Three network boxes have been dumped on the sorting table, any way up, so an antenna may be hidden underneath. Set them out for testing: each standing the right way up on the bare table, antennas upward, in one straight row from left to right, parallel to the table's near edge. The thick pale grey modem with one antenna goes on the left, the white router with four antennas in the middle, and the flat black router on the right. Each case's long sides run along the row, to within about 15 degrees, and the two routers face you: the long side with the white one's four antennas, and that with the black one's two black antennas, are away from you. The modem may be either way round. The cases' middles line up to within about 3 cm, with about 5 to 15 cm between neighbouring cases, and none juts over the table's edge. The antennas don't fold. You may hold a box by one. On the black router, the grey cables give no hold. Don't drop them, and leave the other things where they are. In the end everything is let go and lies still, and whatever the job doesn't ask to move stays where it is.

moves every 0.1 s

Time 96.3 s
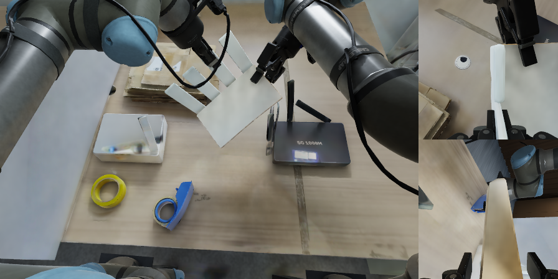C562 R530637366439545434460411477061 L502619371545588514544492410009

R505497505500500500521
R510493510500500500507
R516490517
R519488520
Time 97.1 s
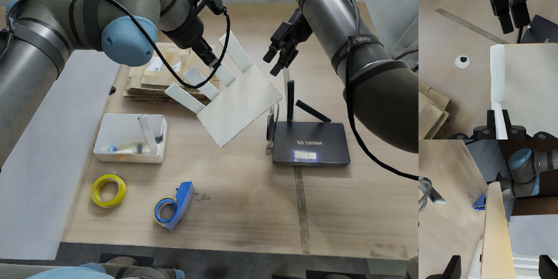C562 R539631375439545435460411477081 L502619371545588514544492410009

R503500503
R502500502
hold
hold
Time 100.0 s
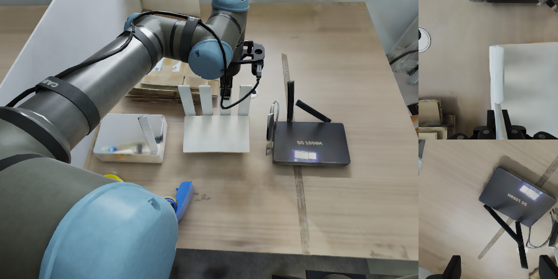C562 R603598323498591542410517459081 L509654370501600498493498400009

R507499492506502496500
R504499495504501497500
R501500498
hold
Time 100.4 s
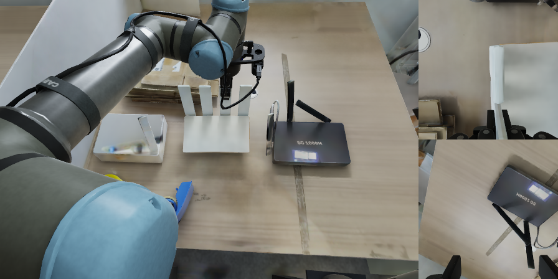C562 R605597320503588548411524462081 L509654370501600498493498400009

hold
hold
L500505500
L500511500
L500518500499500501491
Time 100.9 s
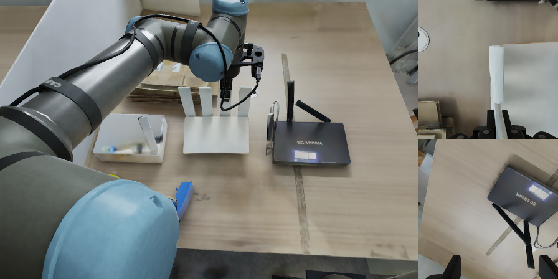C562 R605597320503588548411524462081 L509656370501600498493498400009

L500521500498501502491
L500520500
L500517500
L500511500
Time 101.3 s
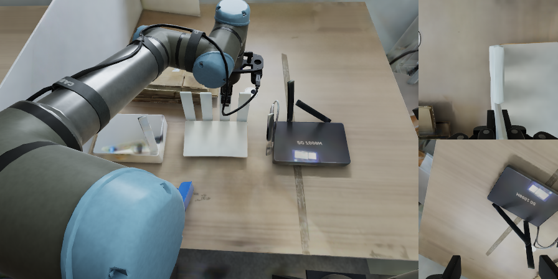C562 R605597320503588548411524462081 L509662370499600496492496400009

L500508500
L500505500
L500504500
hold
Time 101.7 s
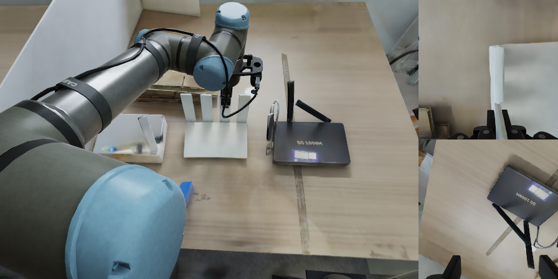C562 R605597320503588548411524462081 L509665370499600496492496400009

hold
hold
hold
L500499500500500500536
L500499500500500500536
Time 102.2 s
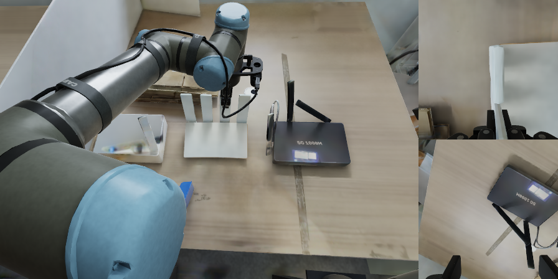C562 R605597320503588548411524462081 L509665370499600496492496400015

L500499500500500500535
L500499500500500500524
L500489501500500500511
L500479501
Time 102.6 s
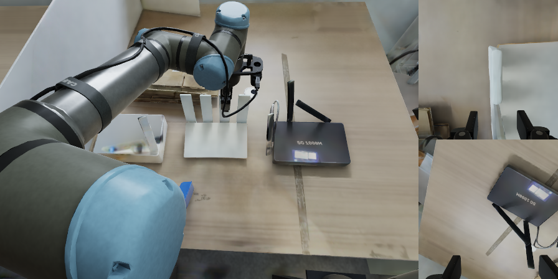C562 R605597320503588548411524462081 L509665370499600496492496400044

L500465502
L500458502
L500460502
L500467502
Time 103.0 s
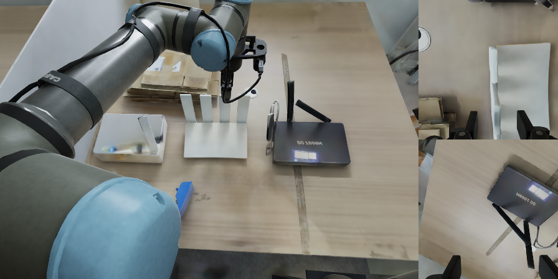C562 R605597320503588548411524462081 L510650371499600496492496400044

L500479501
L500485501
L500493500
L500496500
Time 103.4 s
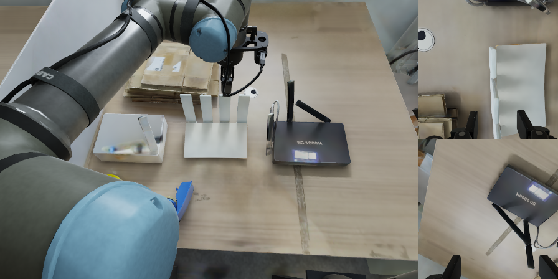C562 R605597320503588548411524462081 L510645371499600496492496400044

hold
hold
hold
hold
